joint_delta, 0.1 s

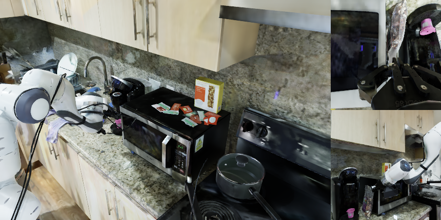R joints -6 8 7 -120 -107 161 119, 700 8 208, 80 -29 -53, 35 94 0, 7. Camera -332 -715 925, 80 35 -48, 40 -92 0

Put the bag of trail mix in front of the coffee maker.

R501483500497533504465493
